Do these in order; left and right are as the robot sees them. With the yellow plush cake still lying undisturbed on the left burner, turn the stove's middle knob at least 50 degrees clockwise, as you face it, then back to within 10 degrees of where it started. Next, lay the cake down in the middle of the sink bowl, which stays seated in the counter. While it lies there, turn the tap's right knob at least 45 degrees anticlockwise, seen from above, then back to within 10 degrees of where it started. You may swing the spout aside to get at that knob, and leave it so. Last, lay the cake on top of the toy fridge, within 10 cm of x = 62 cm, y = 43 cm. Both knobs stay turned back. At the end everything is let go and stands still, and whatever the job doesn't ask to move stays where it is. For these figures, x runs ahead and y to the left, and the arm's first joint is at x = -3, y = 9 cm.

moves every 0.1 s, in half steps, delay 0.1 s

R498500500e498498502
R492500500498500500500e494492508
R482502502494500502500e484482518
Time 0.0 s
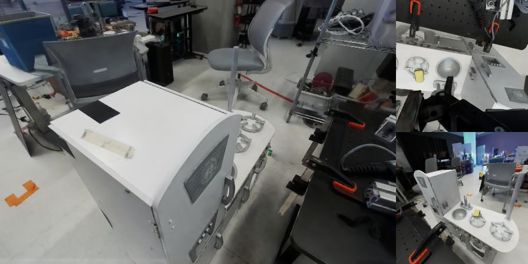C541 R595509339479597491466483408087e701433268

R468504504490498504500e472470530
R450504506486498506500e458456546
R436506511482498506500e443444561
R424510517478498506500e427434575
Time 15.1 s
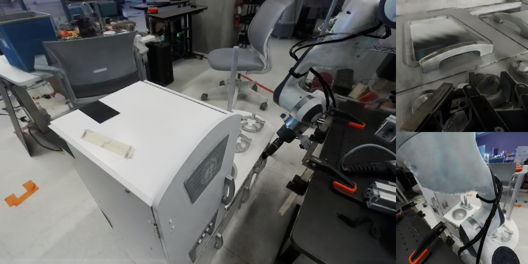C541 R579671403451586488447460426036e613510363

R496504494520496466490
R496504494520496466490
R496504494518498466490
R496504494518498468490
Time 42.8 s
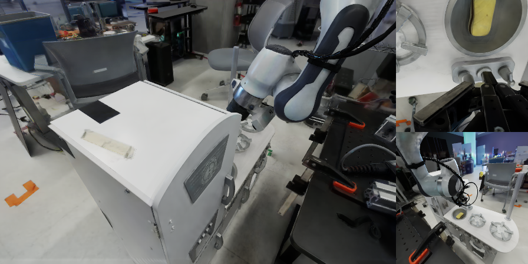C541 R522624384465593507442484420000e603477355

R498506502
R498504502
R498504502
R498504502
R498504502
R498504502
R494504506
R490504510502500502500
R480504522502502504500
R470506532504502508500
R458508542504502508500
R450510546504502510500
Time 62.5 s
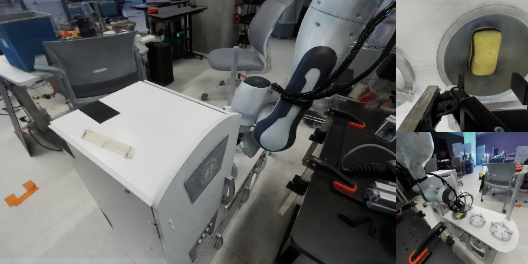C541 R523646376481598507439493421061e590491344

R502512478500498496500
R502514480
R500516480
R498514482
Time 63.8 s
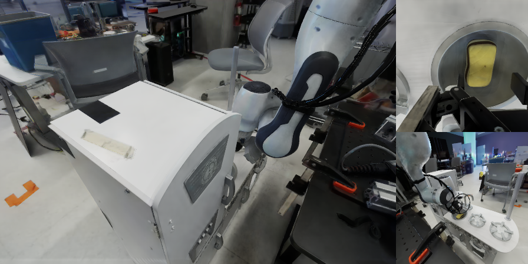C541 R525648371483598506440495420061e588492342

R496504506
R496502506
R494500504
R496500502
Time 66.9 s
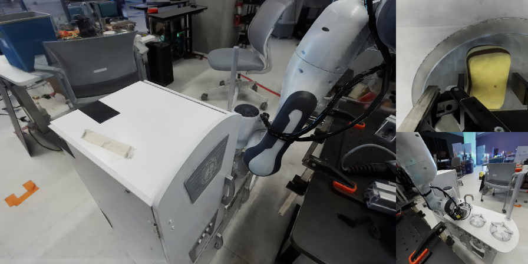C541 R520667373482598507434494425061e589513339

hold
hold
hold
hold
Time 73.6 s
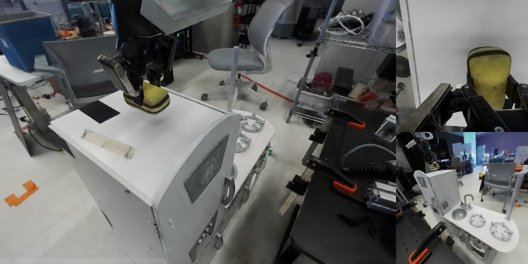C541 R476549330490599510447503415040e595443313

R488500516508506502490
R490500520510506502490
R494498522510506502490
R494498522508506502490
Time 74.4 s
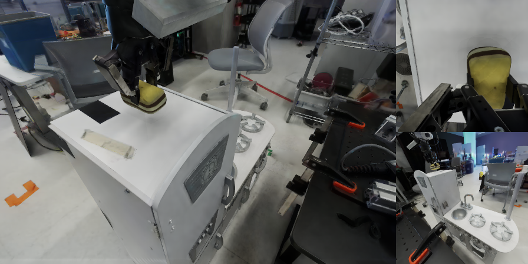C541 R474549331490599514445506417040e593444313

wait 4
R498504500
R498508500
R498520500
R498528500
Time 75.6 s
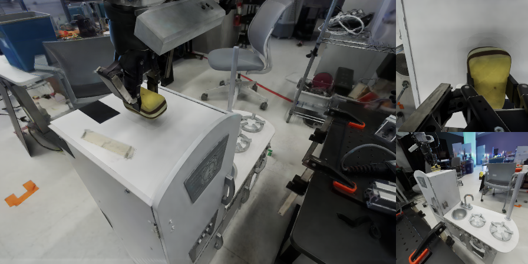C541 R474553332490598514445506417040e592446313

R500518498
R500518498
R500516500
R500512500
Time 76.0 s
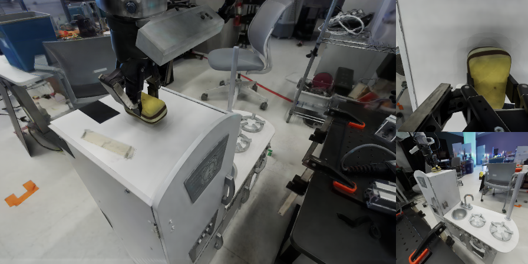C541 R474556331490598514445506417040e591447313

R500506500
hold
hold
hold
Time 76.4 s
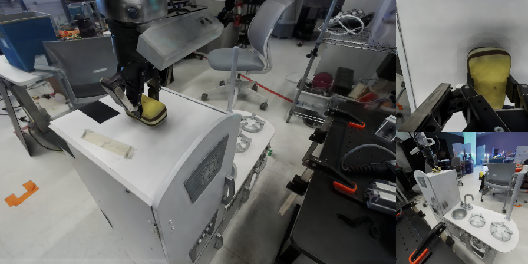C541 R474557332490598514445506417040e591448314

R502500498500500500525
R504502498500500500525
R504502498500500500525
R504502500500500500519
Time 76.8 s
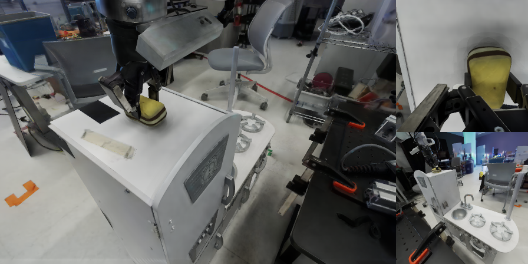C541 R474557331489598514445506417051e591448314

R504502500500500500509
R504500500
hold
hold
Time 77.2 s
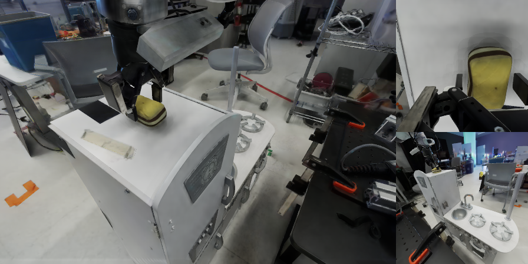C541 R474557331489598514445506417065e591448314

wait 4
R504490500500500498460
R504484498500500498460
R506466496500500498524
R510448492500500498535
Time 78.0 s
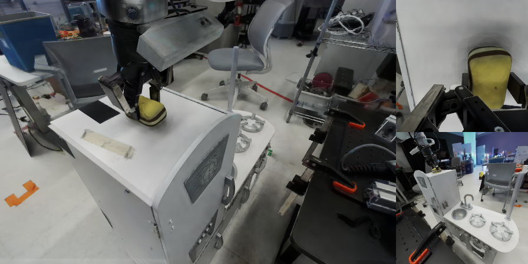C541 R474557331489598514445506417052e591448314

R520426488500500498540
R530408484500500496535
R546394482498500496525
R558388483496500494515
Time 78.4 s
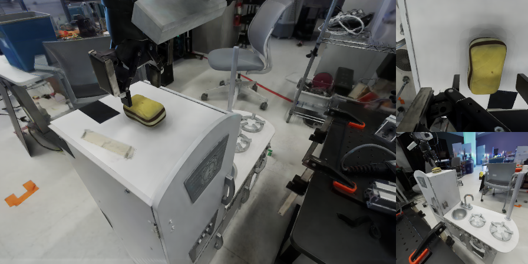C541 R474547331488598516445507417076e594443312

R566396483496502494506
R568406485494500494500
R560430487494500496500
R550452486492498496500
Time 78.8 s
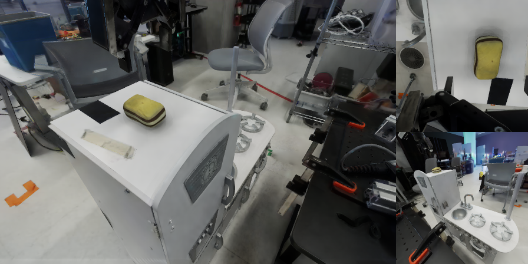C541 R480532331488598518443508418087e602435310

R536476488492496494500
R526492488492496494500
R516498488492496494500
R512500488492494496500
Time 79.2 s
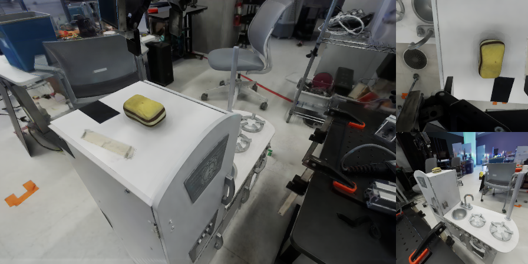C541 R484527331488598518443508419087e606431309

R510498488492494496500
R510498488492496496500
R508496492494496496500
R506496496
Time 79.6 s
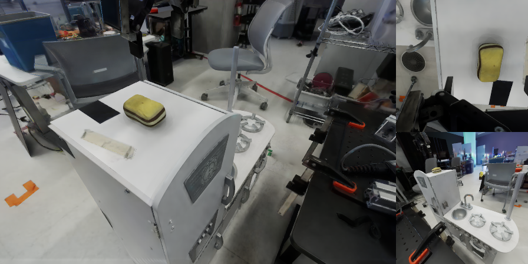C541 R484527330489598516444507418087e607431309

R502496498
hold
hold
hold
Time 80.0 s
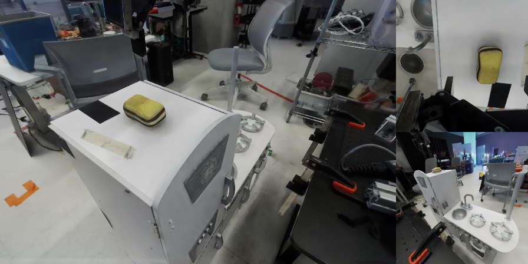C541 R485527329490598514445506417087e607430309

hold
hold
hold
hold
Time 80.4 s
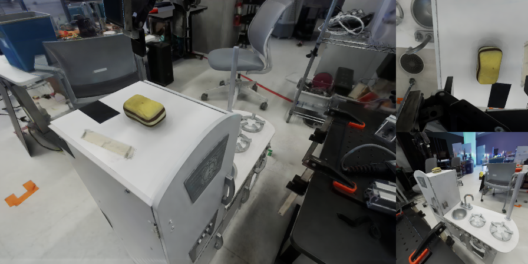C541 R485527329490598514445506417087e607430309

hold
hold
hold
hold
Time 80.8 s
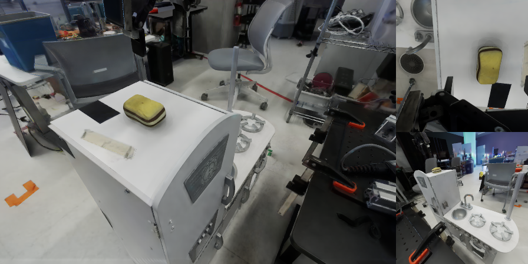C541 R485527329490598514445506417087e607430309

hold
hold
hold
hold
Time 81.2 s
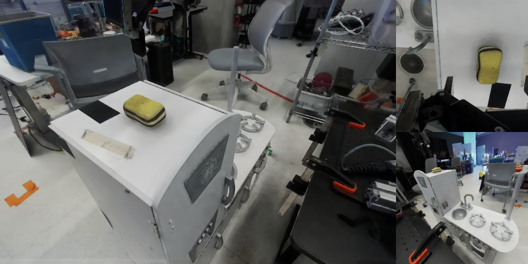C541 R485527329490598514445506417087e607430309

done
